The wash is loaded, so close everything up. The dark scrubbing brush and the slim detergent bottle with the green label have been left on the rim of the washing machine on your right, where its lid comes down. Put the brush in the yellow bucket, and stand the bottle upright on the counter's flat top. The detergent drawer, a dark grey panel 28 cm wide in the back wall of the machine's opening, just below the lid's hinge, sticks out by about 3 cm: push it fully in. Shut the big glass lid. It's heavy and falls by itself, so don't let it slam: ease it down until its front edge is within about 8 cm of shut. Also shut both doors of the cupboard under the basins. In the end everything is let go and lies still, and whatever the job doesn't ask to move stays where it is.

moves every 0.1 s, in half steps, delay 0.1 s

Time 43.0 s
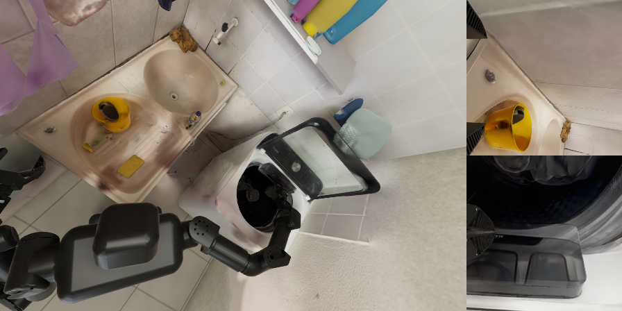C558 R711749283532573560539432562000e631680193 L415739299517526595599496484094e435762177

hold
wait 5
R512500514e508506515
R534500545e522518550
R546498568e530528577
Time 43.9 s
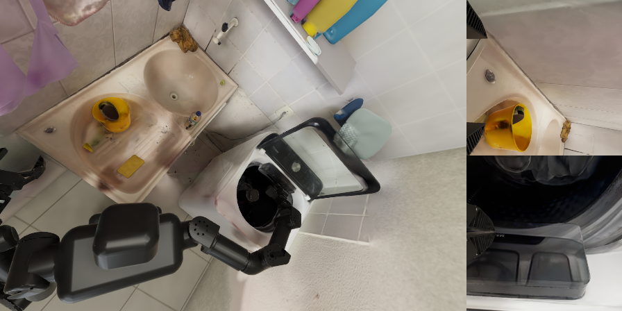C558 R713749285532574560539432563000e632681195 L415739299517526595599496484094e435762177

R537494561e523524565
R519492531e509510529
R506492510
R504490507
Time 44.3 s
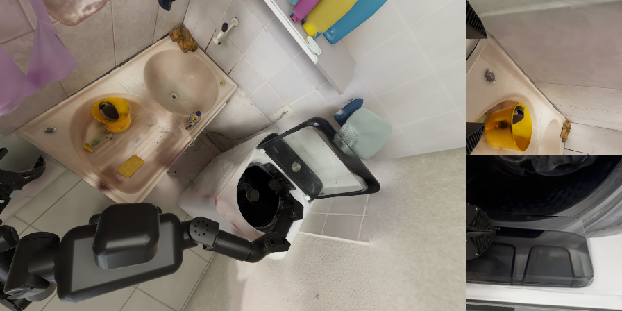C558 R718750293532574559539433564000e636685206 L415739299517526595599496484094e435762177

R504490507
R502492509
R502492509
R502492509
R502492509
R502492509
R469456504
R436422500
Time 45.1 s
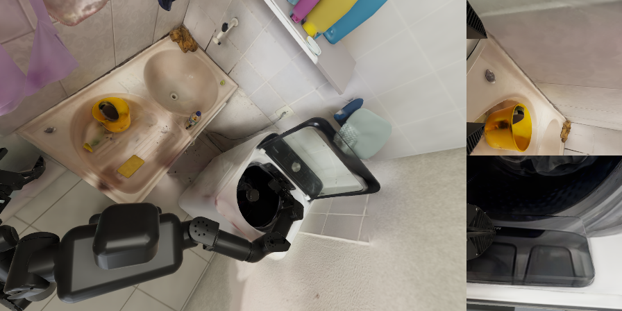C558 R717749293532574559539433563000e635684204 L415739299517526595599496484094e435762177

R417410496
R414414498
R418414503500496497500
R423414506499496496500
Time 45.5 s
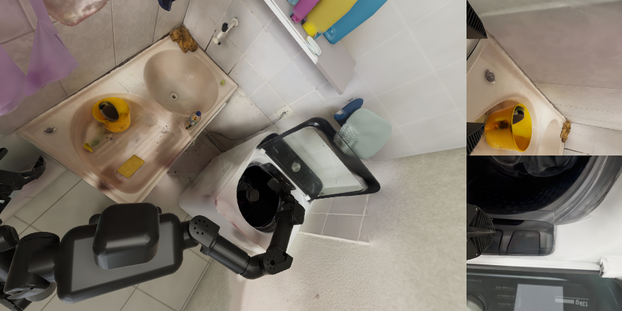C558 R702732292532573560539432562000e628675191 L415739299517526595599496484094e435762177

R431412518498496491540
R439410527495494486540
R448410540493492482540
R457410548490492479540
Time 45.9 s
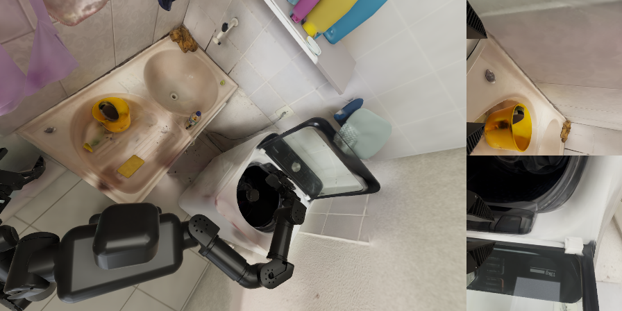C558 R690714295536573558532432565031e623666186 L415739299517526595599496484094e435762177

R465408560488490474540
R468410570488488471540
R472408575488488471532
R474408573486488469519
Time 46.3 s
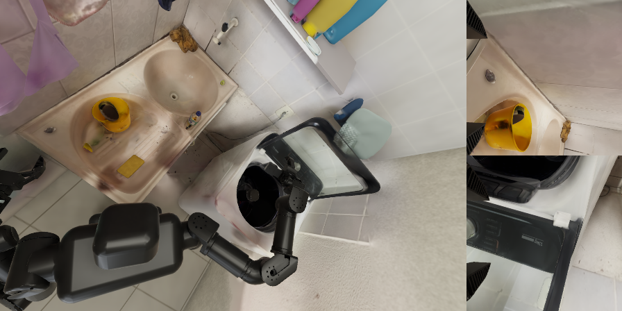C558 R683696307546570554515434573080e623658194 L415739299517526595599496484094e435762177

R475408572486488469509
R474408573486488472500
R475408575488488471500
R475408575486490469500
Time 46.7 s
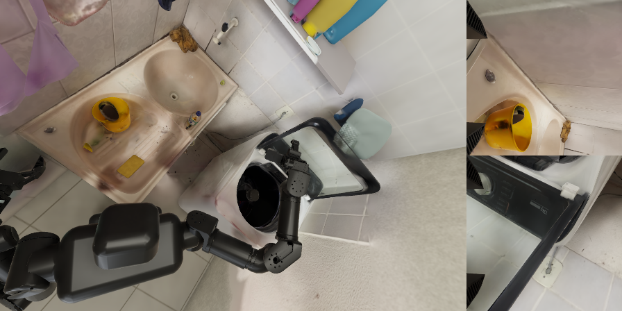C558 R678677322556565551495441580095e622650207 L415739299517526595599496484094e435762177

R474410573485490471500
R475410575488488471500
R475408572488490471500
R475408572486490469500
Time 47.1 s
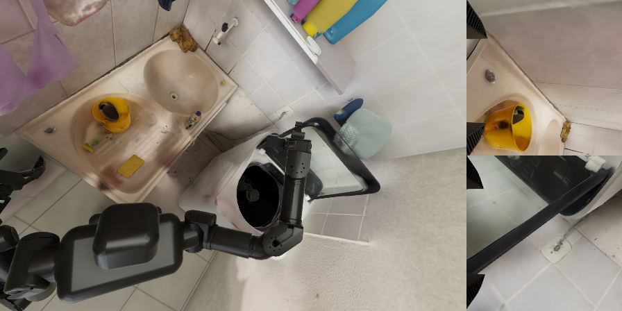C558 R674659336565557550477452585095e618642223 L415739299517526595599496484094e435762177

R474408573486490469500
R475408575486490472500
R484444546493494482500
R493484517499498493500
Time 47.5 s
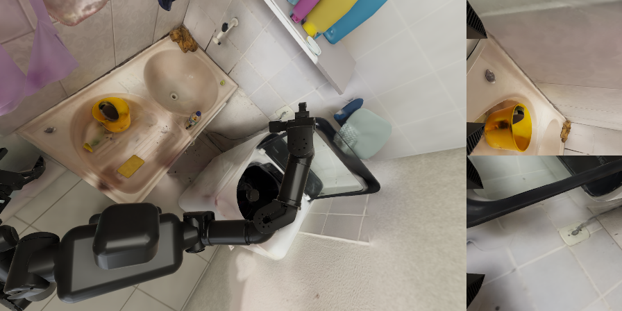C558 R669641349572548549463467587095e608635239 L415739299517526595599496484094e435762177

hold
hold
hold
hold
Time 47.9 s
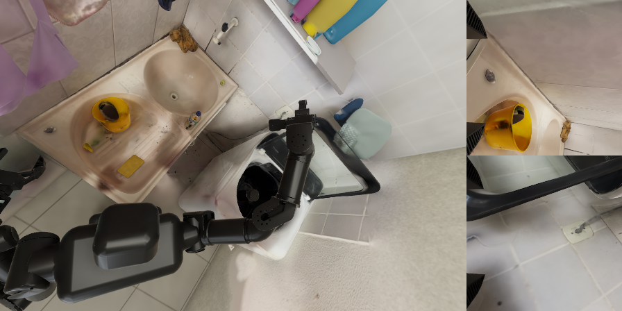C558 R669640350573547550462468587095e607635241 L415739299517526595599496484094e435762177

R510500502500502500500e504506510
R540504503497512497500e516524531
R578518493496526495500e529544552
R601536478496536498500e536556556
R602544462496536501500e532556549
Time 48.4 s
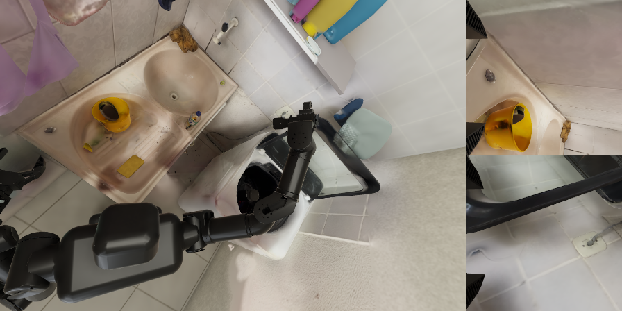C558 R681642348581545538473471592095e610640247 L415739299517526595599496484094e435762177

R572538467497526503500e522540528
R528518486500510503500e509518513
R503504500
hold
